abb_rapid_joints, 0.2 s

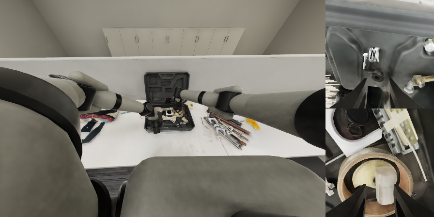R joints -53 2 -64 -49 3 55 -41, 599 -75 48, 16 -6 -99, 90 -40 17, 31. L joints -69 30 -101 -84 -50 -3 -40, 495 116 40, 36 5 -93, -16 99 -1, 24. Torso joints 643. Base. Camera 66 61 607, 71 -1 -71, -1 -100 0
T_ROB_R: MoveAbsJ [-53.4,2.0,-63.6,-48.9,3.1,55.2,-40.5], vmax, fine, tool0;
T_ROB_R: g_MoveTo 30.6;
T_ROB_L: MoveAbsJ [-68.9,30.1,-100.8,-83.8,-49.7,-2.8,-40.1], vmax, fine, tool0;
T_ROB_L: g_MoveTo 23.6;
Set_torso [643.1];
Set_base [0.0,0.0,0.0];

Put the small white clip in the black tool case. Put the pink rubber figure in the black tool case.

T_ROB_R: MoveAbsJ [-56.9,8.3,-67.1,-59.8,8.7,58.4,-40.5], vmax, fine, tool0;
T_ROB_R: g_MoveTo 30.8;
T_ROB_L: MoveAbsJ [-71.5,31.7,-100.8,-86.7,-47.8,-2.9,-41.0], vmax, fine, tool0;
T_ROB_L: g_MoveTo 23.3;
